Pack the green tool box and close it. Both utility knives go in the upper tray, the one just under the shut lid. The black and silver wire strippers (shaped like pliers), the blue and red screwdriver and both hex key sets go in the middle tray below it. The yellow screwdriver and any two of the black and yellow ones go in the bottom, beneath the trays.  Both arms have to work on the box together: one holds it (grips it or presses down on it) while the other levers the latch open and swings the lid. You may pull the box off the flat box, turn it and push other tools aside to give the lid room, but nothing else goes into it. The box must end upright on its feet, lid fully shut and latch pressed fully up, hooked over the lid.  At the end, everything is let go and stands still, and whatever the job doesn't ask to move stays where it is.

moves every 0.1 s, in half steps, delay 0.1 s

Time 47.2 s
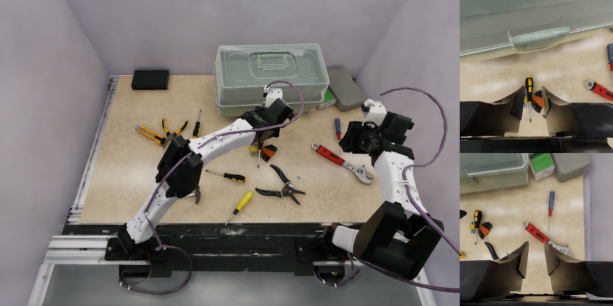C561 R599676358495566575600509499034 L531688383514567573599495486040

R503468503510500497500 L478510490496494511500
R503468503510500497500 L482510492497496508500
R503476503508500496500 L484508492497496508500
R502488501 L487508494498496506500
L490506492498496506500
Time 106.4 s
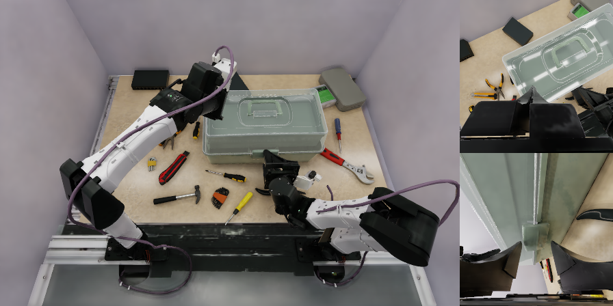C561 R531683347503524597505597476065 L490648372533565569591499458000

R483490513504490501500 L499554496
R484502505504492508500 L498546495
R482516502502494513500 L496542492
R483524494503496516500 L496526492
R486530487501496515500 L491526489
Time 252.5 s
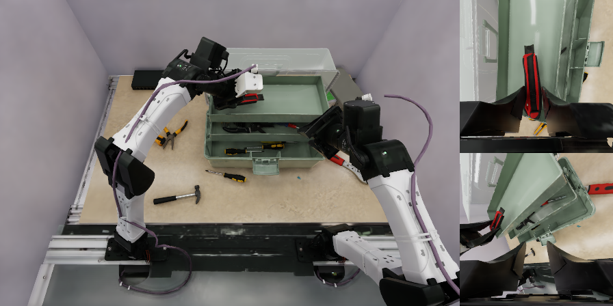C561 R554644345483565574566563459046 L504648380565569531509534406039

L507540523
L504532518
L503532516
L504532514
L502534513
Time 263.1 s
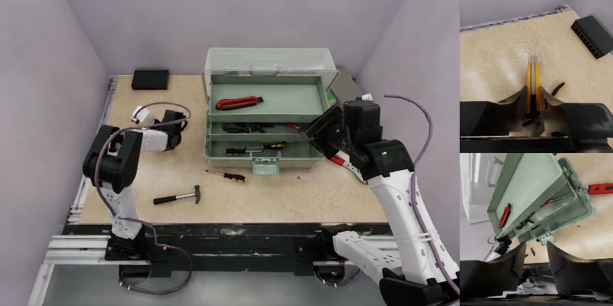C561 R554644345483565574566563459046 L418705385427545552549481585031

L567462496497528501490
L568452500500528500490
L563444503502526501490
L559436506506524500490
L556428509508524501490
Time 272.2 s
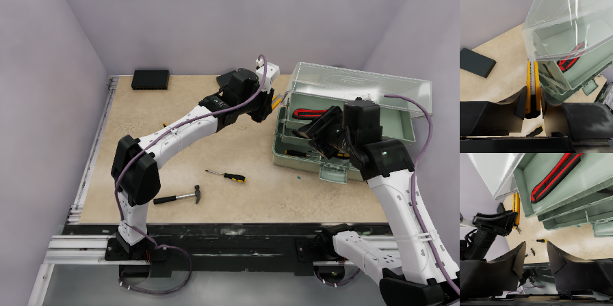C561 R554644345483565574566563459046 L529655381564547560573484434031

L452478530505482504490
L464496526502484505490
L478514514500490506490
L492520504498494506490
L498518499
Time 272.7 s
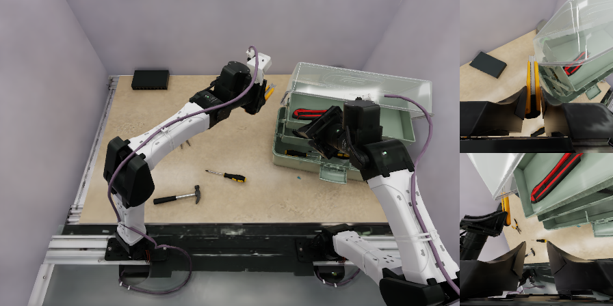C561 R554644345483565574566563459046 L523650385560545566578486439031

L503512499
L505506498
L507506498
L505506498
L504506499
L504506501
L504504501
L502504501
L502504501
L502504501
L502504501
L502504501
L501504503
L490516473498506499490
L480528442498510499490
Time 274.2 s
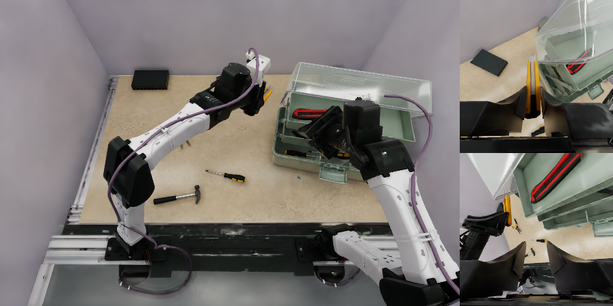C561 R554644345483565574566563459046 L522652385559546567579487440031

L464542397498516499490
L456516369506522494490
L465488357513528486490
L475478358517532481490
L483496365517536481490
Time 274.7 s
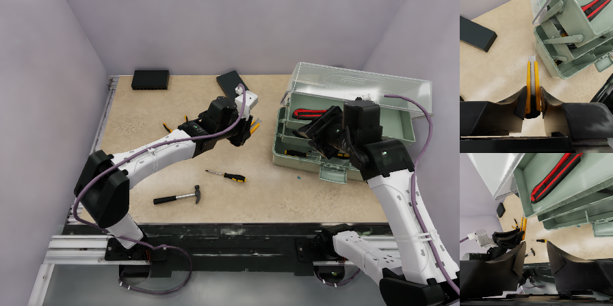C561 R554644345483565574566563459046 L511669362560555558575487435031

L487526366513538486490
L501550367510544489490
L513560369508548488490
L547562381509552486490
L573562392510554484490
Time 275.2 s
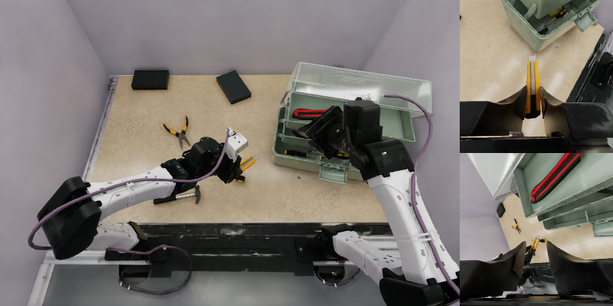C561 R554644345483565574566563459046 L506683335573553543558485420031

L604548419510550482490
L618546441508546484490
L600540467507532486490
L588526484510524484490
L573504502511514481490
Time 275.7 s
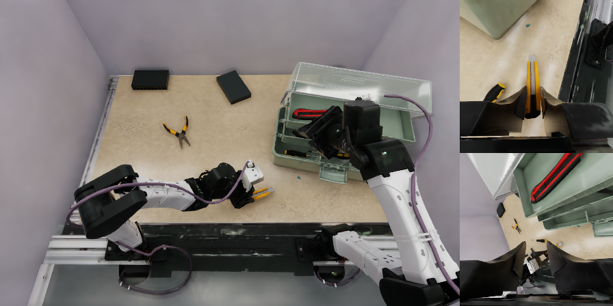C561 R554644345483565574566563459046 L519702319581554521536483408031

L564496509512510479490
L552494509510508482490
L542500506507506486490
L531498502505506491490
L523496500504506495490
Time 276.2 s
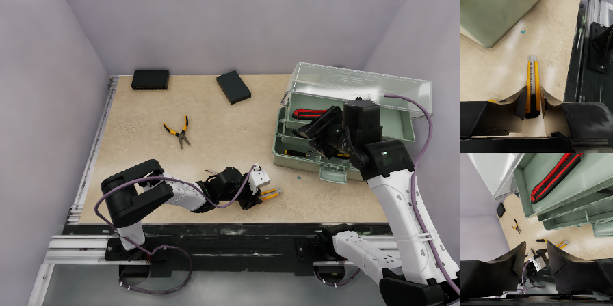C561 R554644345483565574566563459046 L527705321586546521531485406031

L516498497501506498490
L514498496
L514498496
L514498496
L512498496
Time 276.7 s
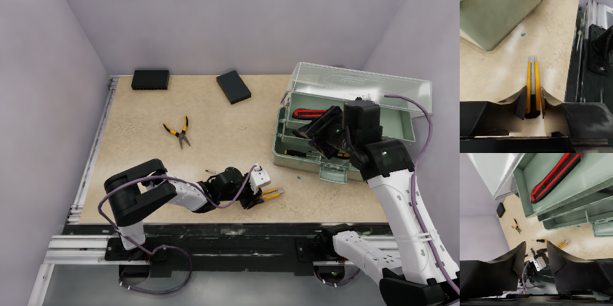C561 R554644345483565574566563459046 L528705321586546521531485406031

L508498496
L504498495
hold
hold
hold
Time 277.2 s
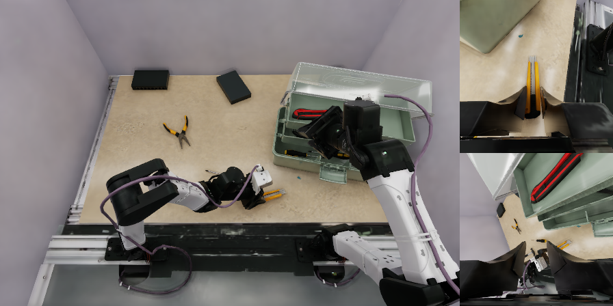C561 R554644345483565574566563459046 L529705320587545519529485406031

hold
hold
R530516493493514502492 L499498502500500500514
R560534487485528506492 L499500502500500500513
R602560474471546509494 L492476499500500500512
R626582459461558514500 L484454499
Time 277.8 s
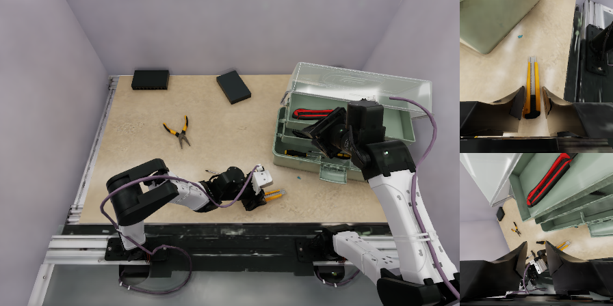C561 R562647345492568573560562449040 L530705320587546519528484405043

R634592449457562521500 L487430506506502506495
R631598444455562525500 L495408515513504511495
R626598442457562532500 L514418532522510522500
R620598446461560539500 L522442541526512534500
R606592450467556541500 L526472547531514546500
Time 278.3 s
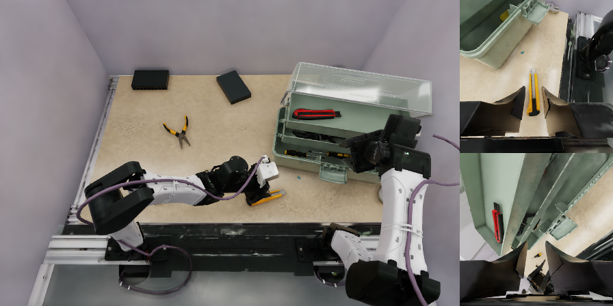C561 R590661338513582556523552418040 L533688323587545519525492403038

R593584456473550541500 L524494548534516556500
R565564465480536533500 L524516548534518562500
R547550474484528528500 L520524547532520566500
R518530485492514518500 L513522547531522564500
R501516492495506513500 L512516546530522561500
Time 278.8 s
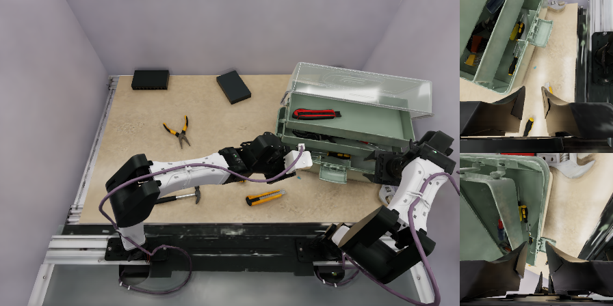C561 R610675332512592537484539409040 L546677334579558521512519402038

R489506496499500508500 L507514542529522558500
R489504496499498508500 L504516537527522558500
R489504496499498508500 L498520531522520552500
R489504496500500506500 L493522527519518549500
R489504496500500506500 L478532514512510540500
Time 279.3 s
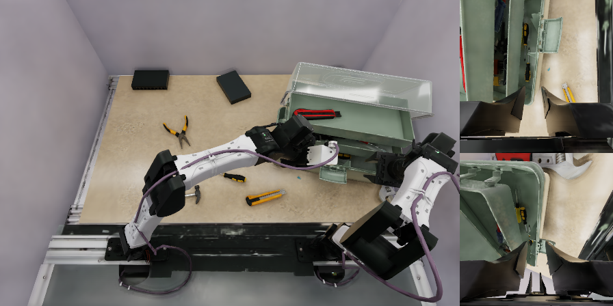C561 R610675332510592537482538409040 L556671343567570523492538408038

R491506495 L471534505506504532500
R492506493 L467538497500500525500
R494504494 L475530500500498519500
R496502494 L482522502500498513500
L486522504501498511500
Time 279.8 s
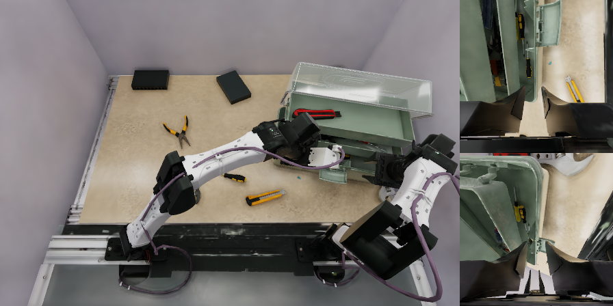C561 R609676331508592537481538409040 L554672344559577523483539410038

L489520502499498508500
L493516502
L496510501
hold
hold
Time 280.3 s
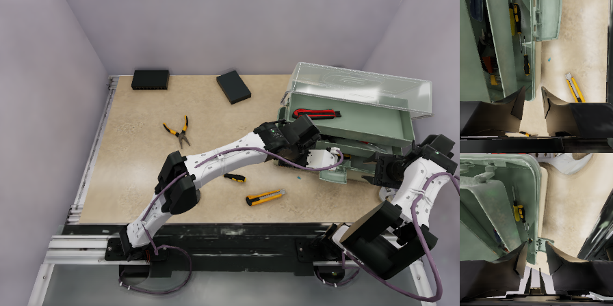C561 R609676331508593537481538409040 L553675344556580523482538409038

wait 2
R503518510 L503518510
R504538520 L505536521
R505548527 L506552525501500498500
R512548534 L508564526
R515544537504500495500 L505564529
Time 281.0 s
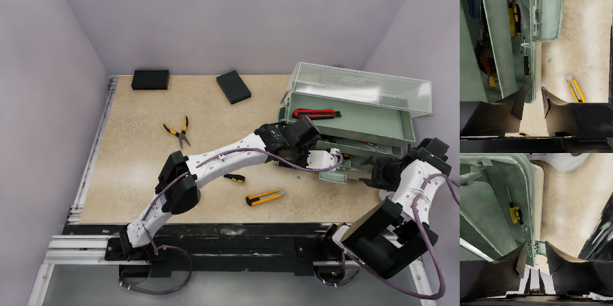C561 R608681331506593536479536409040 L553678344556580523482539410038

R515540537504500495500 L506554532
R515526531504500493500 L506534525
R512514525504500493500 L507520517502502494500
R511506518503500492500 L506512508
R507504515 L502510505
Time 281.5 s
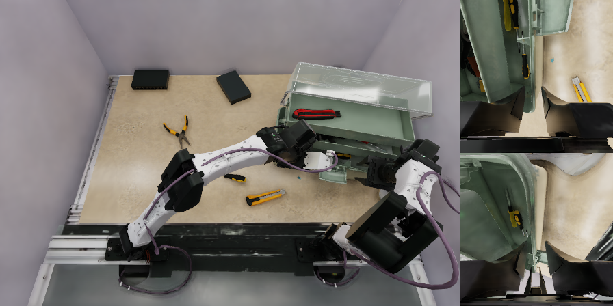C561 R609687334506593537479537410040 L554685348555580524482539410038

R506504513499498496461 L501508504499502497462
R505504510499498496461 L501506504499502497462
R506504508499498497476 L501504504499502497476
R506504506499500497491 L502502505499502496489
R506504506499500497491 L502502505499502497489
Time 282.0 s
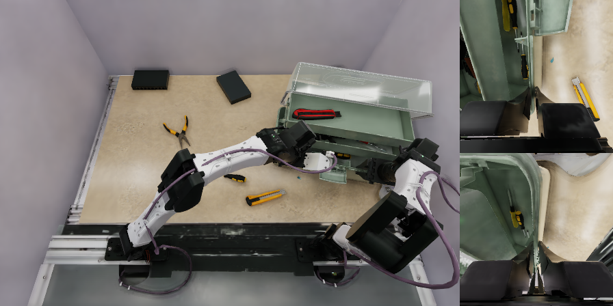C561 R609687335507592538480538410011 L554686348555580524482539410011

R506504506499500497491 L502502505499502497489
R506504506 L502502505
R506504506 L502502505
R506504506 L502502505
R506504506 L502502505
R506504506 L502502505
R506504506 L502502505
R506504506 L502502505
R506504506 L502502505
R499504510 L494502506
R492504512499498497491 L487502508501498498490
R480504514 L476502509
R471504517501496498491 L465502509
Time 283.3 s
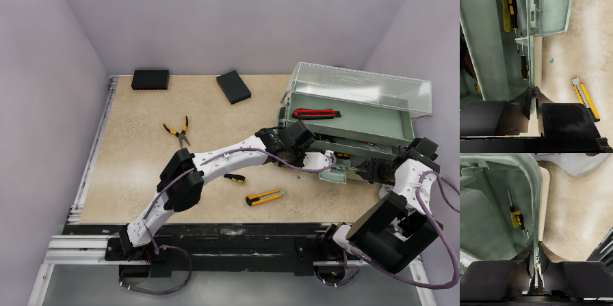C561 R609687335509593537480538410011 L554686348558579523482539410011

R459504522502494501491 L452502509501494503490
R450504521503492503491 L442502508500492506490
R442504522502490505491 L434502507499492508490
R435504522504490508491 L428502505499492510490
R429504522504488508491 L423502503497490509490
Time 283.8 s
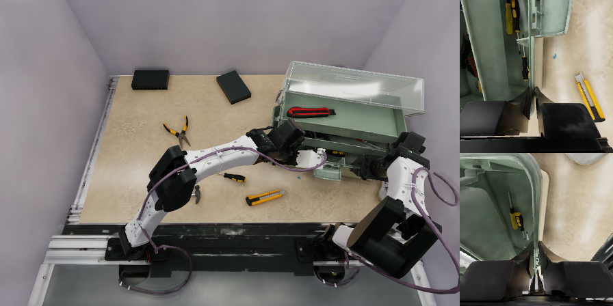C561 R604687338511593536481537409011 L549686350560576525485541410011

R425504521504488508491 L417502501497490509490
R500500500500500500491 L500500500500500500490
R500500500 L500500500
R510498495 L507500498
R505498498 L503498503
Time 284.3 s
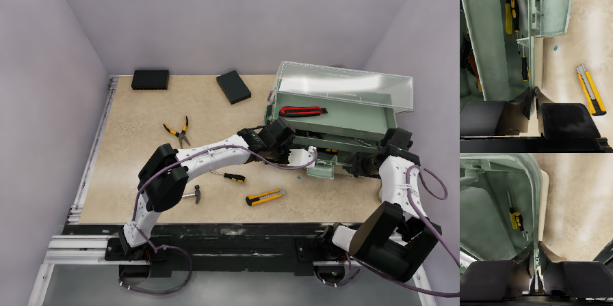C561 R599687340511593536483537409011 L544686351560576525486541410011

R505498498 L506498500
R505498498 L506500500
R505498498 L506500500
R505498498 L506498500
R505498498 L506498500
R503498497 L506498502
R503498499 L503498503
L502498505
L501498504
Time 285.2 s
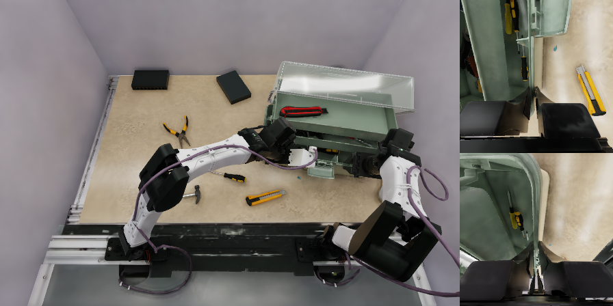C561 R600687340510593536483538409011 L544686351559576525486540410011

L501498504
L501498504
hold
R494496500 L495496502501498496490
R489492502500498500491 L489494502
R482490504 L482494502
R475488506500496500491 L477492500501496498490
R470488507 L468492500
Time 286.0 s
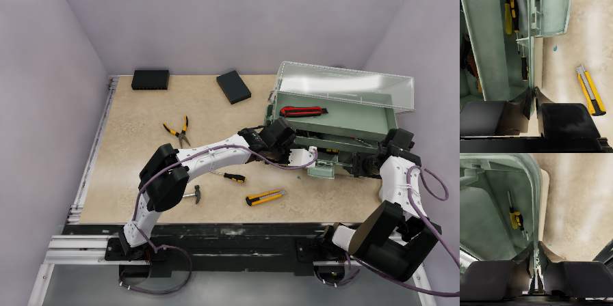C561 R600687340510593536483538409011 L544686351560576525486540410011

R463488508 L462492500
R456488512499494502491 L454492499500494500490
R451490513501492503491 L448492499499494502490
R448490516503490503491 L443492499499492502490
R445490517504490506491 L441494499497492503490
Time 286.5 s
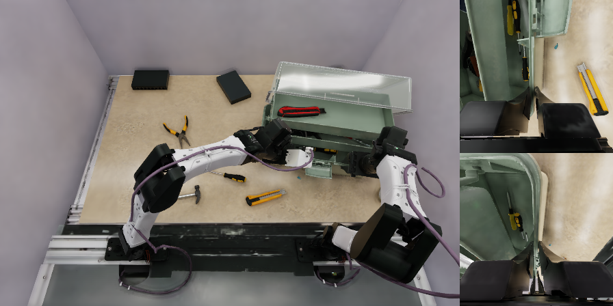C561 R597687340513593534483535408010 L541686351561575526487542410011

R443490518504490506491 L439494498497492503490
R441488518506490506491 L437494497497490503490
R438488519506488506491 L436494497497490503490
R438488519506488506491 L434494496497490503490
R438488521508488507491 L433494498495490502490
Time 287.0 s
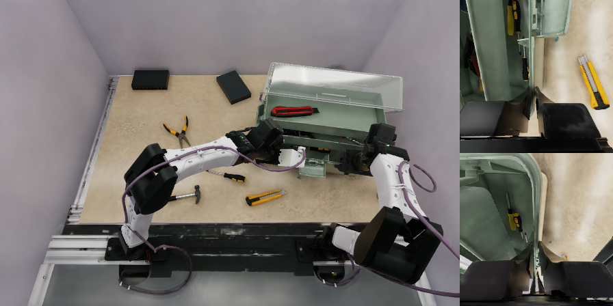C561 R592687341512594533485534407010 L536686352561574528489543410012

R436488520508488507491 L433494498495490502490
R435488522508488507491 L431494497495490502490
R435488522508488507491 L431494497497488503490
R435488524508486507491 L432494496497488503490
R435488524508486507491 L431494497497488503490
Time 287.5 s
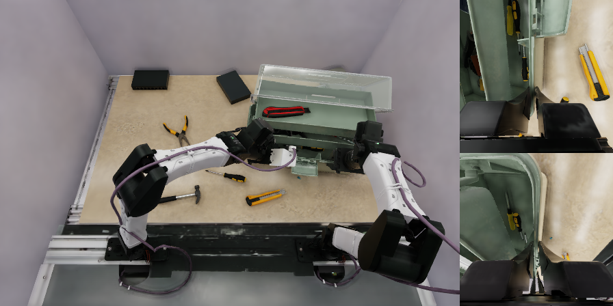C561 R585687343511594532487534407010 L529686352560574529491543410011

R435488524508486507491 L433494498497488503490
R434488526508486507491 L431494497497488503490
R434488526508486507491 L431494497497488503490
R434488526508486507491 L430494499497488501490
R433488528508486507491 L430494499497488501490
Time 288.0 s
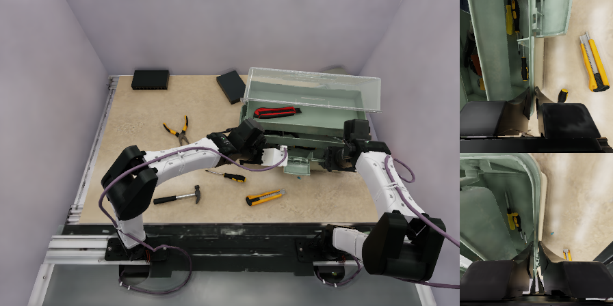C561 R578687344510594533489534407010 L522686352559575530493542410011

R433488528508486507491 L432494500497488501490
R500500500500500500491 L500500500500500500490
L500500500
R507500498
hold
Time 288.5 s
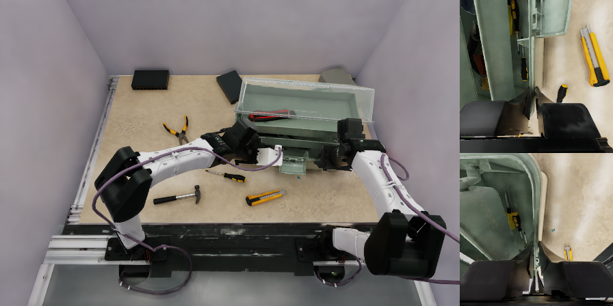C561 R575687345509594533490534406010 L519686352559575530494542409011

hold
hold
hold
hold
hold
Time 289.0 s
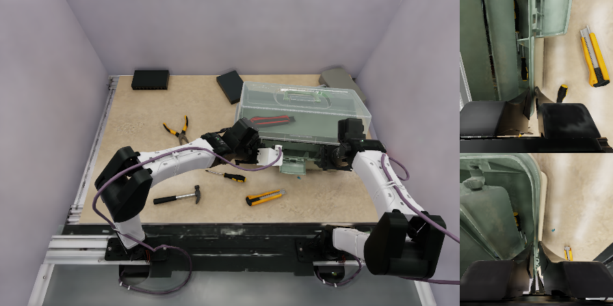C561 R576687345509594533490534406010 L519686352559575530493542409011

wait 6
R491498501 L491498501
R486496504 L485496501501498498490
R480494504500496500491 L479494499
R477492507 L473494499500496500490
R470492509 L464494500
R462492512500496500491 L458494500500494500490
R457492513499494502491 L453494501500492500490
R456492517499494502491 L453494501498492499490
